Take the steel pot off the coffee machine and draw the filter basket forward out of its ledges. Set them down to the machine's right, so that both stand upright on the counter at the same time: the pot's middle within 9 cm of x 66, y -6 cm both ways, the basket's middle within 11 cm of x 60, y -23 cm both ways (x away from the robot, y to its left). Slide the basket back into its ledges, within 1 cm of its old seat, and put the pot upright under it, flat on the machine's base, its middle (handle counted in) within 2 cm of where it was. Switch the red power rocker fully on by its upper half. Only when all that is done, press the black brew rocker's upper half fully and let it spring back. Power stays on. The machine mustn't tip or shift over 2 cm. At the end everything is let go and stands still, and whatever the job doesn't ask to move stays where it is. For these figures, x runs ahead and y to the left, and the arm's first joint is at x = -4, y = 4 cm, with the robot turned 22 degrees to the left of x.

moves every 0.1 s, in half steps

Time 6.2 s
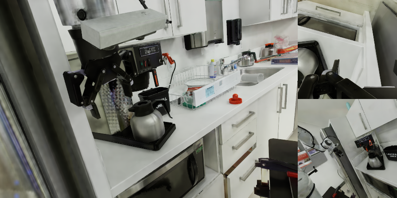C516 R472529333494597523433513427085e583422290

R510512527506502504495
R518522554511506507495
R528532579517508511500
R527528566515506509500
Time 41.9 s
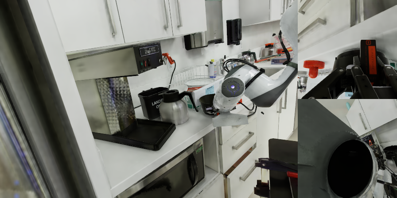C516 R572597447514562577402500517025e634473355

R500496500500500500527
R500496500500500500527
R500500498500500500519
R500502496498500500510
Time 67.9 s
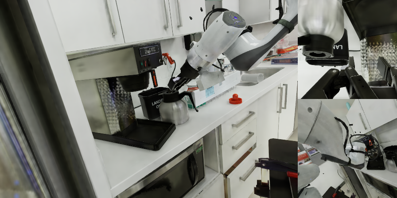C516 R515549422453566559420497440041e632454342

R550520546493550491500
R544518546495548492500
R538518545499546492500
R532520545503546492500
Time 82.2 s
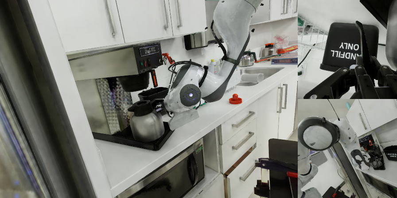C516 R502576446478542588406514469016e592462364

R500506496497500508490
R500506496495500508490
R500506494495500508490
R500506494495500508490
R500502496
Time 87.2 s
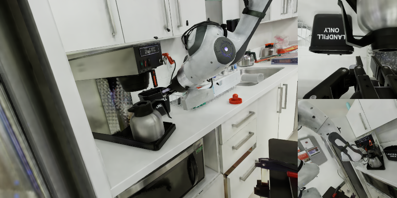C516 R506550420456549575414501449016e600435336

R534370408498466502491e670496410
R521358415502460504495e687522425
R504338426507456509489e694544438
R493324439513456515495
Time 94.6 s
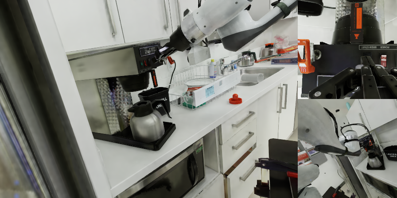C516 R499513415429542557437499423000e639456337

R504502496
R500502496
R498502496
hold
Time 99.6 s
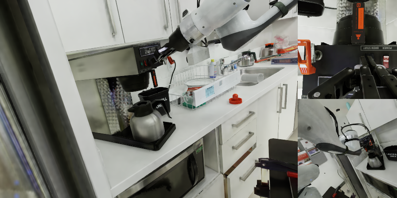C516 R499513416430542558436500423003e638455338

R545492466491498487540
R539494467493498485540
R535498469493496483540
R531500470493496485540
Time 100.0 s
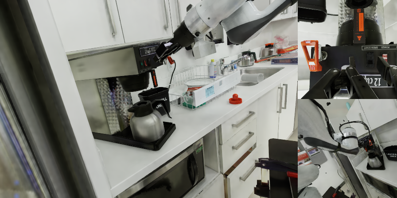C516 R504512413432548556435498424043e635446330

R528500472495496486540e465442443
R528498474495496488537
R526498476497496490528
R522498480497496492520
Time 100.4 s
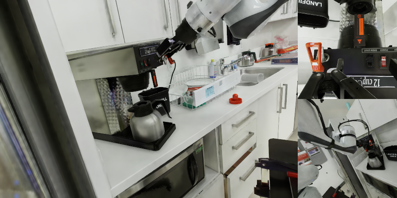C516 R506512412435553555435499424078e629439324

R518498481498494494511
R513496483500494496500
R509494485500494498500
R509490485502494500500
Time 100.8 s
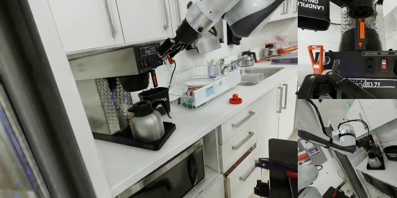C516 R507513411437555554435500424085e627437322

R509488485500494502500
R509490487
R507492491
R502496494
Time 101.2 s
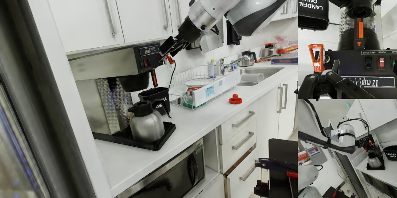C516 R509512410436555553436500423085e627437321

R498496496
R496496498
R496496500
R498496500
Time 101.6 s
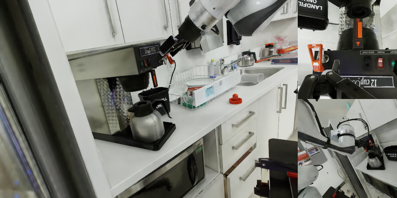C516 R508512409435555553437500423085e628437321

hold
hold
hold
hold
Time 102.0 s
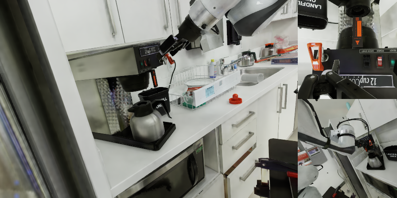C516 R508512409435554553437499422085e629437321

hold
R500504502
R500504502
R500502502
R500502504
R500502504
R500502504
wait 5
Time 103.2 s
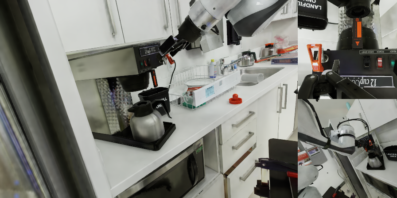C516 R508512409435555553437499423085e629437321

done
